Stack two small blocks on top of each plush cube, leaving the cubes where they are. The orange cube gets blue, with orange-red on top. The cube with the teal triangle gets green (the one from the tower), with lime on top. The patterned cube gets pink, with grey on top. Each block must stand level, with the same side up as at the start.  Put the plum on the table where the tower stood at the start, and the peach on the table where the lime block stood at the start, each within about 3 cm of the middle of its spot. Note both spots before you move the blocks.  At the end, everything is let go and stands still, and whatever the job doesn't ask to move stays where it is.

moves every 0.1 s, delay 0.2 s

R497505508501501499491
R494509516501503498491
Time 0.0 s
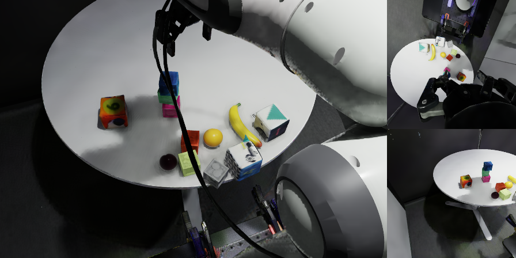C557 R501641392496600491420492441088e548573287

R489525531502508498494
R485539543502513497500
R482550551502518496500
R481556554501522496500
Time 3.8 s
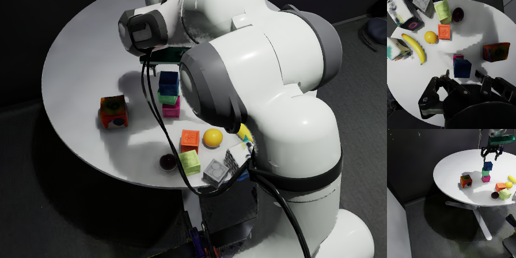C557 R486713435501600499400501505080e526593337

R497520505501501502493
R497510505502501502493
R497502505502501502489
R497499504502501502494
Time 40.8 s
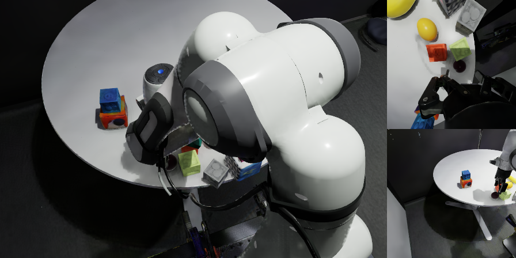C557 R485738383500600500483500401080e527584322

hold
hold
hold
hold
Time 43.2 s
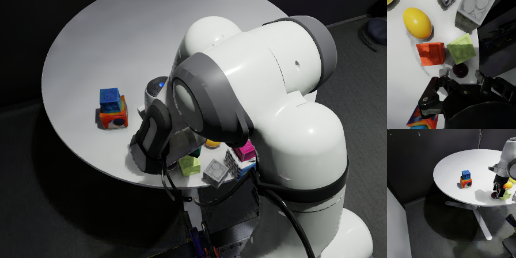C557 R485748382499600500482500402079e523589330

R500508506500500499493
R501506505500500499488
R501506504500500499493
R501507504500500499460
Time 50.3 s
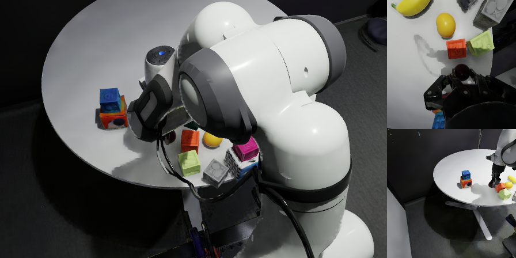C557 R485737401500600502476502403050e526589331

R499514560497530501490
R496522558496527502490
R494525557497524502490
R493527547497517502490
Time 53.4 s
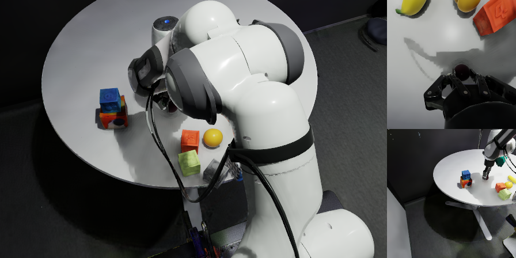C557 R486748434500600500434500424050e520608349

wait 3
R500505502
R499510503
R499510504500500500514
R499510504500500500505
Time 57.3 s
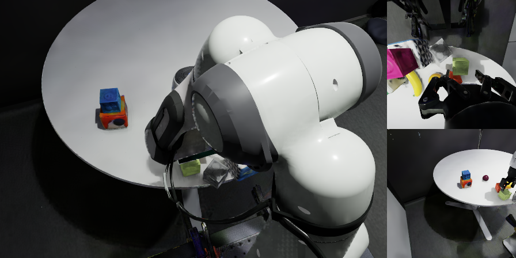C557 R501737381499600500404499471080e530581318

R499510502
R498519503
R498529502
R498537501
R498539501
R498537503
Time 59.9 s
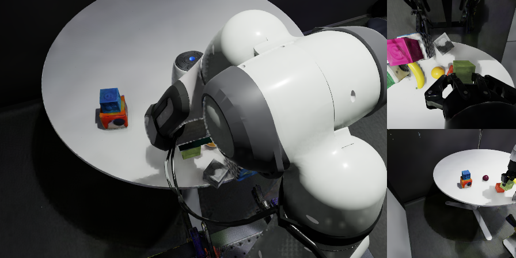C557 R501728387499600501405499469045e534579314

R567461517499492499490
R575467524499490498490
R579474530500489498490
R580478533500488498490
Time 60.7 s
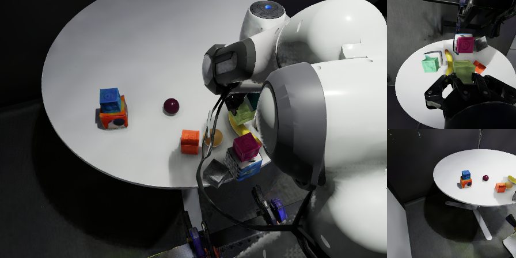C557 R540709404498600502411499454045e547575306

R555512530497494499490
R543520524497496499490
R525523515497498499490
R512524508
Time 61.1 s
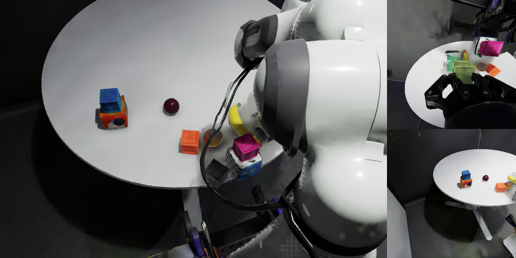C557 R561709414499600502415500447045e547578314

R504515505
R501507503
R500500503
R499496502
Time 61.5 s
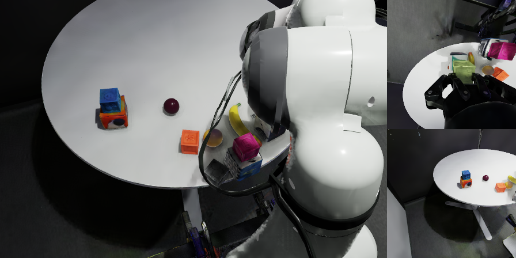C557 R565716416499600499416499446045e545581322

R499495502
R499496501
R499496500
R499497499
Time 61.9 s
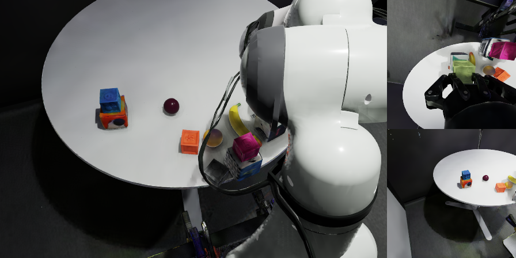C557 R566716417500600499416499446045e545581323

R499497499
R499497499
R499498498
R500498498
R500498498
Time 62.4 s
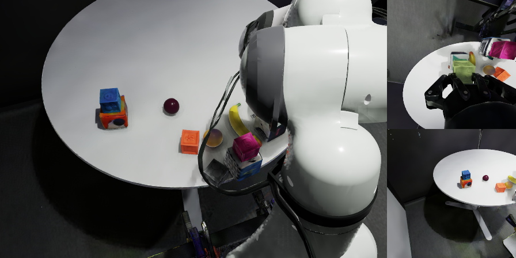C557 R565716417500600500416500446045e545581323

R500499498
R499500497
R499501497
R499501497
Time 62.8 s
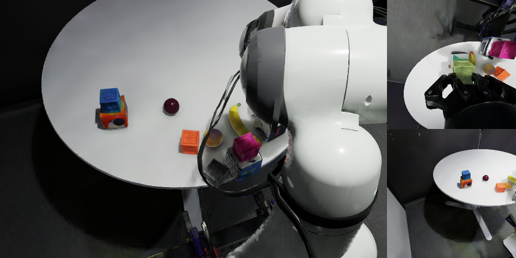C557 R566715418500600500416500446045e545581323

R499501498
hold
hold
hold
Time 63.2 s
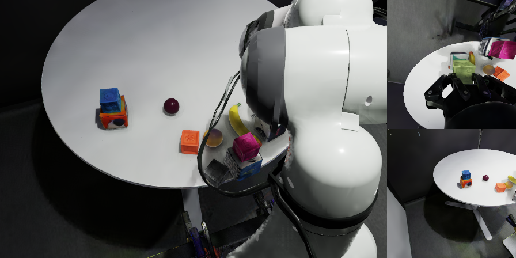C557 R565715417500600500416500446045e545581323

hold
R500504500
R500508501
R500508501500500500514
R500507502500500500511
R500506503500499500535
R500506504500499499530
R500495504500499499522
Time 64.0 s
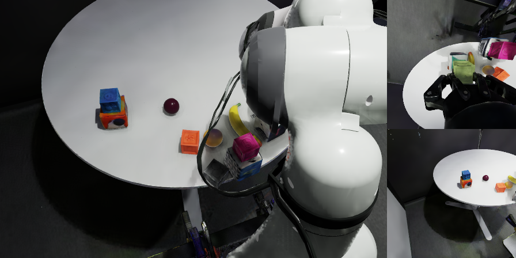C557 R565716416499600500415499447054e545581323

R501485504500499499513
R497474499500501499500
R493466494500502499500
R483467480499509499500
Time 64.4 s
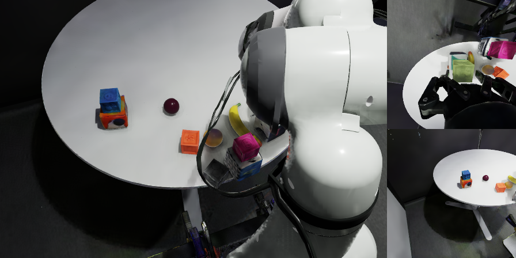C557 R564715417499600500415499447080e545580322

R473472467499515499500
R465483456498523499500
R461491449498528500500
R460497449499532500500
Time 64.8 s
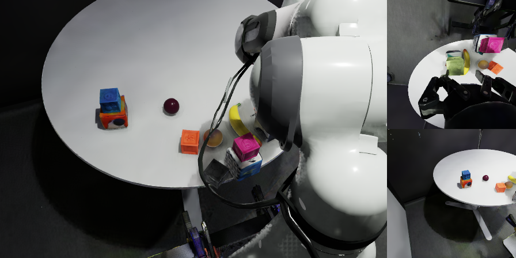C557 R559707414499600501410500456080e547577314

R461501451499534499500
R463503455500535499500
R464505457501536498500
R466508459501537498500
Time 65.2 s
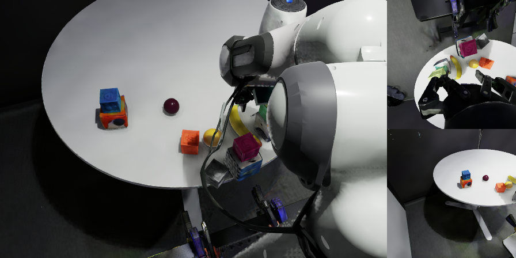C557 R546707400498600499401498488080e550575302

R466510460501537498500
R467515460501535498500
R467520460501534498500
R471526464501529498500
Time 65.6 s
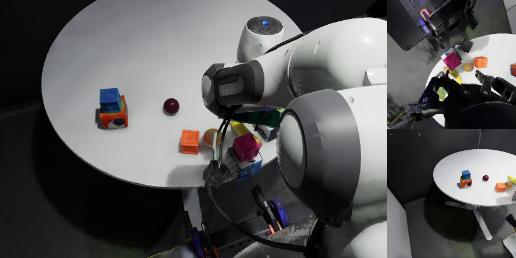C557 R534710388498600499403498526080e550574295

R474530468501525498500
R480534476501517498500
R484538482500511499500
R489546490500506499500
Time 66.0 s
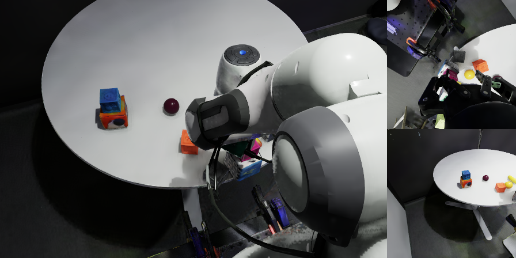C557 R524718376499600500415499553080e549574294

R493552495499503499500
R496548499
R497542501
R498528503
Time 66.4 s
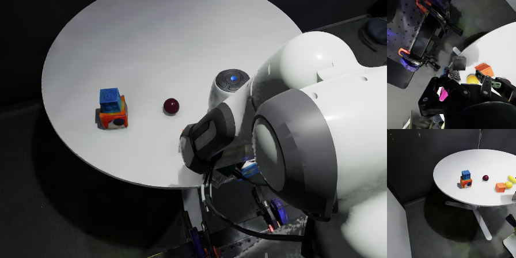C557 R521729372498600502419498559080e544574301

R497517506
R497508508
R496504507
R496503506
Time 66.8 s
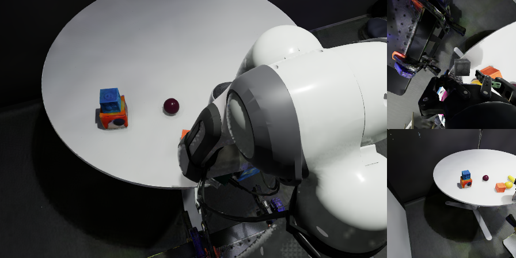C557 R521736371499600501420499560080e539577310

R497504505
R497504504
R499504503
R500503502
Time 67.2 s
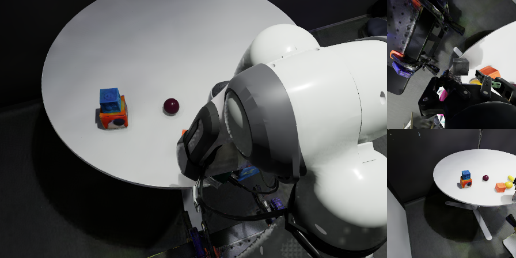C557 R520736372499600501420499559080e539577311

hold
hold
R502499499
R501498499
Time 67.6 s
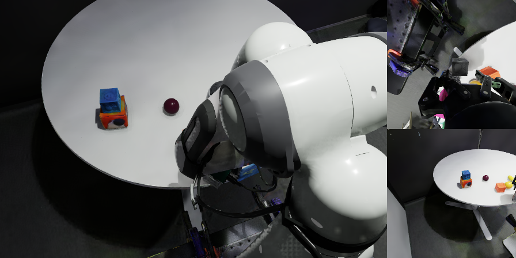C557 R520738373500600500419499559080e538578313

R501498499
R501498499
R501498498
R501498498
R500498499
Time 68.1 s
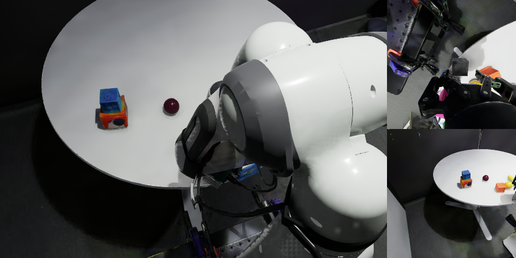C557 R520738373500600500419500559080e538578313

R500498499
R500498499
R500498499
R500498499
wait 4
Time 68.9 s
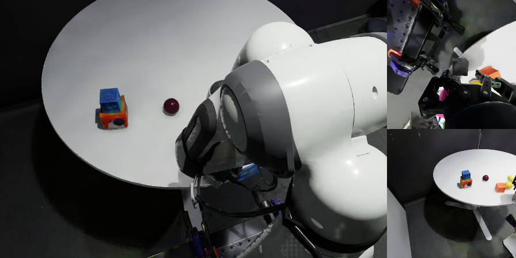C557 R520737373500600500419500559080e538578313

hold
hold
hold
hold
hold
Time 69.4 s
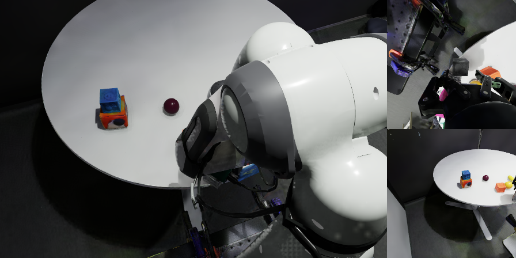C557 R520737372500600500419500559080e538578313

hold
R500509502
R499517504
R499527504
R499536504
R500539505
R500538506
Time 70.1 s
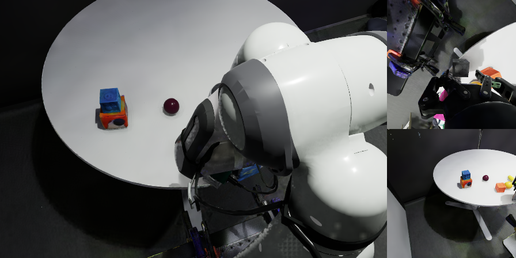C557 R520739372499600500419499559080e537579315

R499529508500501499492
R498521508500501500492
R498514508500501500488
R498510508501501500494
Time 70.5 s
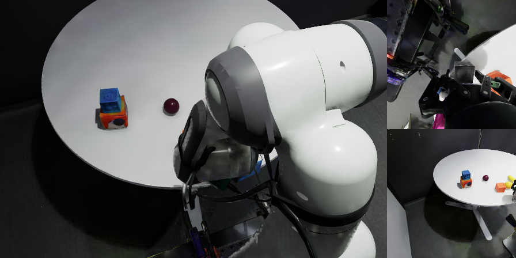C557 R521747371499600500419500559075e534582323

R498508507501501500489
R498508506501501500493
R498508505500500500460
R499507503500500500460
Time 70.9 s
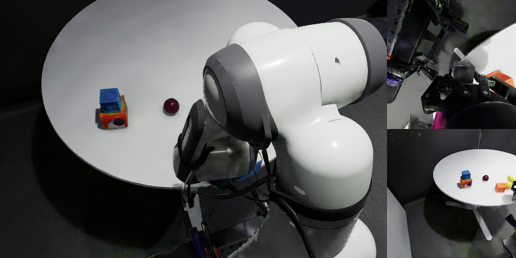C557 R520748372499600500419499559062e533583325

R500505502500500500460
R500502501500500500460
R500488501500500500460
R501474500500500500460
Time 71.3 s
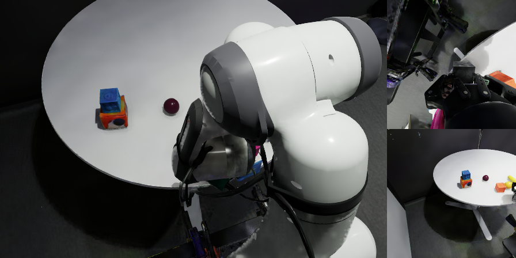C557 R520749373499600500419499559045e533584326

R501453500500500500460
R501434498
R500423496500501500490
R501419492500503500490
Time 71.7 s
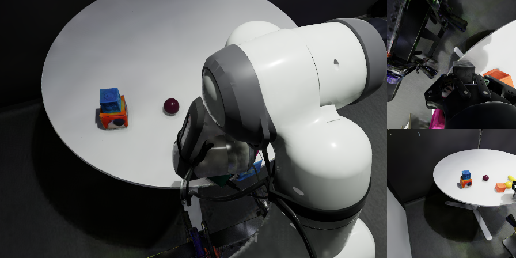C557 R521745374500600500419500559045e534582322

R508419490500511500490
R514421490500518500490
R525432495500524500490
R535442502500527499490
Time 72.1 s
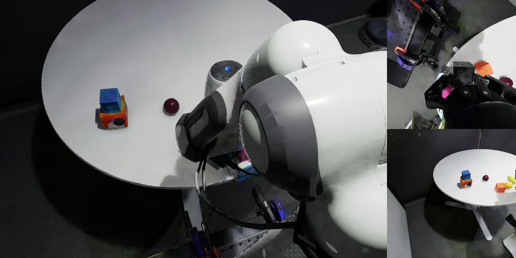C557 R520725377499600499422500562045e543575303

R545462510500528499490
R551478516500528498490e513500487
R549496516499522498490
R543509514498517498490
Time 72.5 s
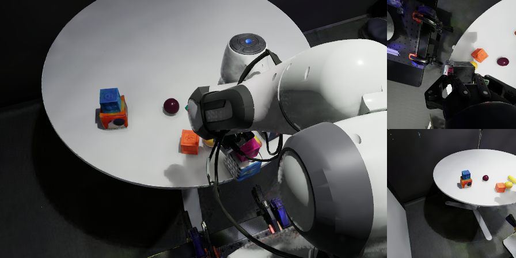C557 R528710381497600501440498580045e550573289

R528517508498510497490
R516522505498506497490
R508517502499503497490
R504510500499502498490
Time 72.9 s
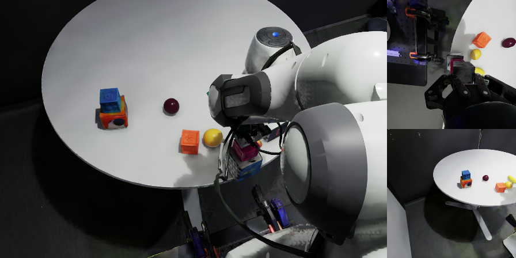C557 R539712385497600501453498588045e551574292

R503503500
R502498499
R502497499
R502497498
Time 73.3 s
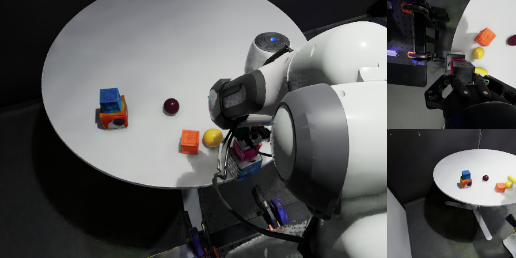C557 R540716386498600500454499589045e550574297

R501497498
R500497498
R499497497
R499497497
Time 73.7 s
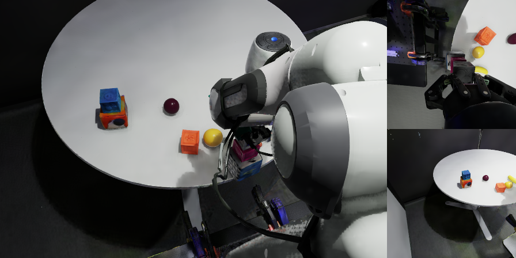C557 R541716386499600500455499589045e550574297

R500497497
R500498497
R500499496
R500500496
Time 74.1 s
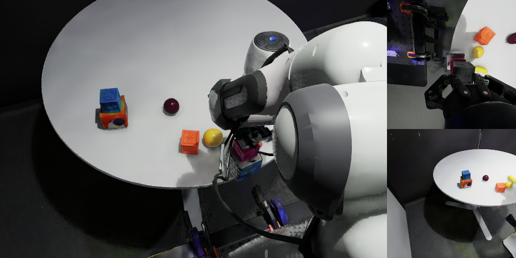C557 R541715386499600501455499589045e550574297

R500500497
R500501498
hold
hold
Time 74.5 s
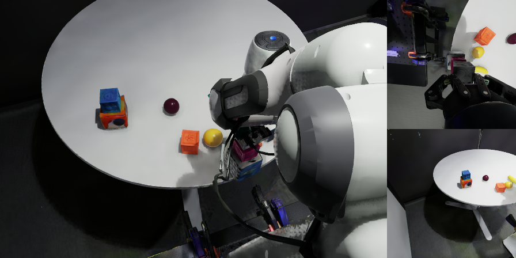C557 R541715386499600500455499589045e550574296

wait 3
R501504501
R502508501
R502508501500500500514
R502508502500500500511
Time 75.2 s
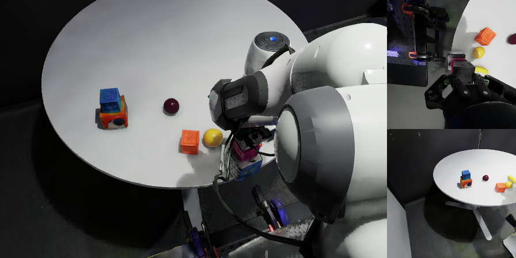C557 R541715385499600500455500589045e550574296

R502507504501500500535
R501506505501500500529
R501497505501500500521
R501487505501500500513
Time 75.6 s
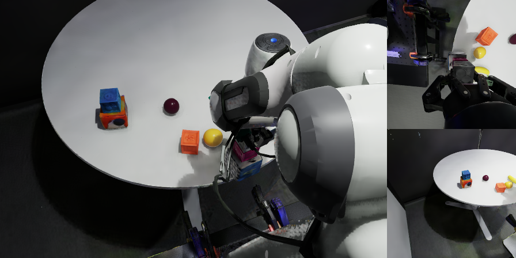C557 R541716384499600499456500590063e550574296

R499473506
R498460507
R489455513500498499500
R481456519
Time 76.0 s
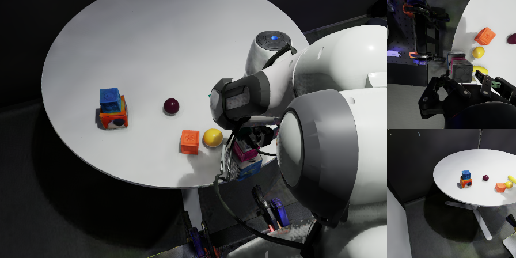C557 R541713385499600500455500589080e551574294

R468473528500496499500
R458490535499495499500
R456513537498494499494
R456531537497494499494
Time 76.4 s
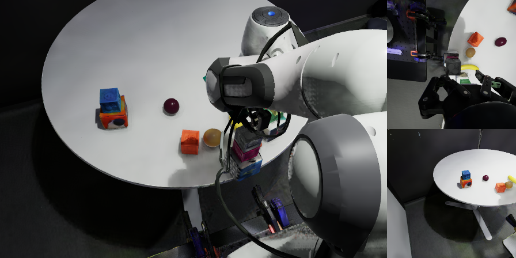C557 R536701390499600502452497588080e552574290

R462551535497495500500
R467564533497495500500
R476570527498496500500
R482571522498497500500
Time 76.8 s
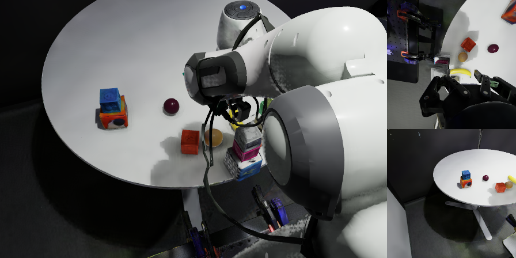C557 R525707398500600502447498585074e546575301

R487567517
R489563514
R491550512
R492540510
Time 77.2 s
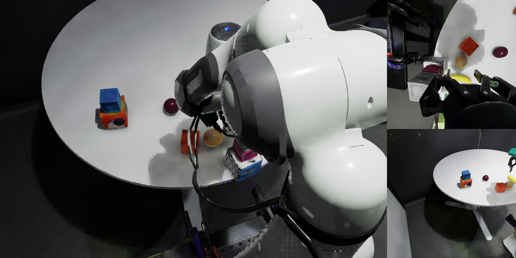C557 R521725401501600501445500583074e538579317

R493526510
R494516509
R494509508
R494507507
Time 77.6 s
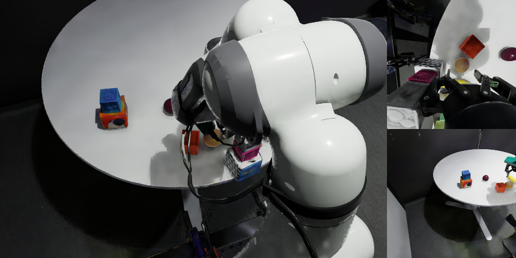C557 R521735402501600500444501583074e534584326

R495506506
R496507504
R498506503
R499504502
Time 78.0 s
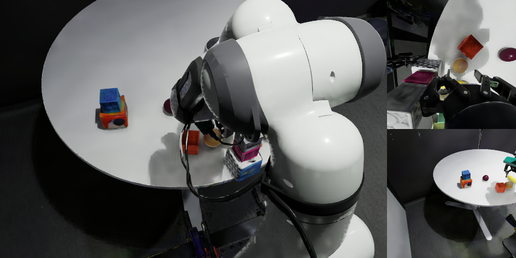C557 R519736404500600500444500583074e533585327

hold
hold
hold
R500498499
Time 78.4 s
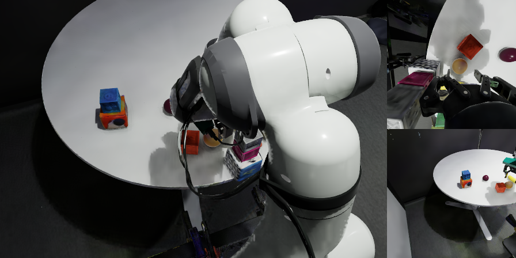C557 R519738405500600500444500583074e533586329

R500498498
R500498498
R500498498
R500498498
R500498498
R500498498
R500498498
R500498498
R500498498
R500499498
R500499498
R501499498
R501500498
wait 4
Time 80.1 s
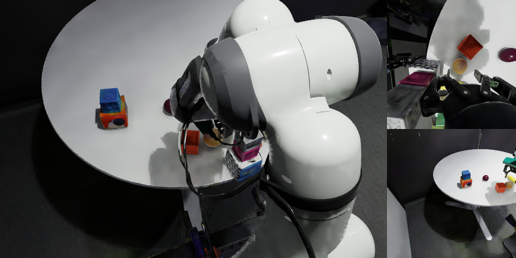C557 R519737404500600500444500583074e533586329

hold
R500510502
R499520503
R499532503
R499542504
R500544504
R500542506
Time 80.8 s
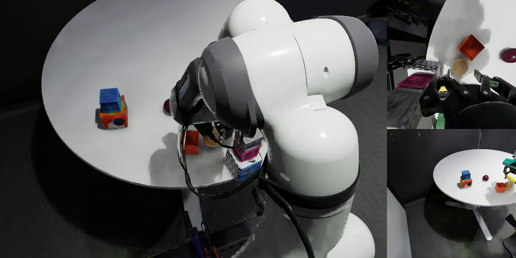C557 R519740404499600500444500583074e532587331

R500531508
R499520510
R498513510500499501494
R498509509500499501494
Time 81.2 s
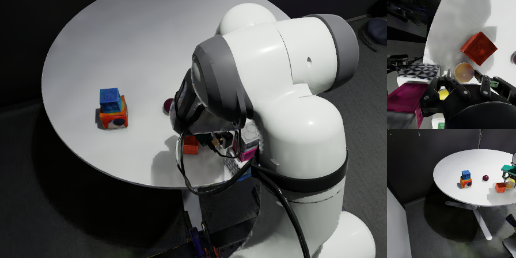C557 R519749402500600500444500583074e530591337

R498508508500499501493
R499508507
R499508506500500500460
R499506504500500500460
